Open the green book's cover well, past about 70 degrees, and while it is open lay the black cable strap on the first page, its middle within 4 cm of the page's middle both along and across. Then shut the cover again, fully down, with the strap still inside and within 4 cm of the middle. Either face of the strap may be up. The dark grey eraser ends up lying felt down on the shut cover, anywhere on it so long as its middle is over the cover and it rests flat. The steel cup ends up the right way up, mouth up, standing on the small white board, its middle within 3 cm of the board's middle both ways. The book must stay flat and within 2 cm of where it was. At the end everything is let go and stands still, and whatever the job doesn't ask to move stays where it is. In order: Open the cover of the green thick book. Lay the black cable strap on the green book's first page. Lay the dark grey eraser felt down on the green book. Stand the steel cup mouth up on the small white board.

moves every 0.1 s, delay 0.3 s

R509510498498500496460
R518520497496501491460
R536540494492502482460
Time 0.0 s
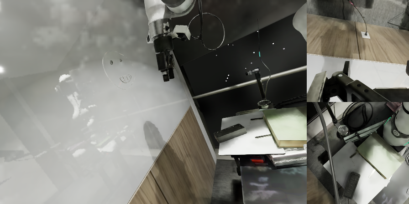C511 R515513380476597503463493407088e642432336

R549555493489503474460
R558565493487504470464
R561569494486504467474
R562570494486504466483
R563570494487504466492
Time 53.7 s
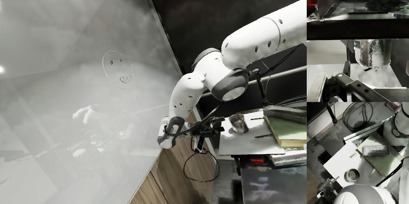C511 R558587387584493446554500584088e556523362

hold
hold
hold
hold
hold
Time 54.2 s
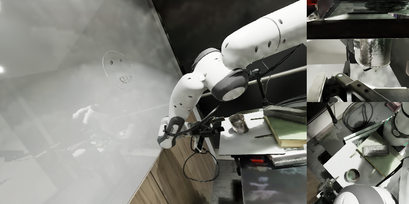C511 R558587388584493446554500584088e556523362

hold
hold
hold
hold
hold
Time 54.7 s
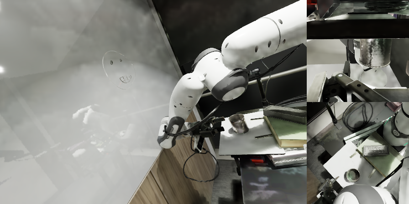C511 R558587388584493446554501584088e556523362

hold
hold
hold
hold
hold
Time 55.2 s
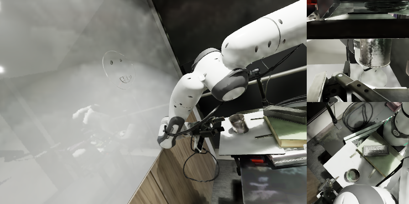C511 R558587388584493446554501584088e556523362

done
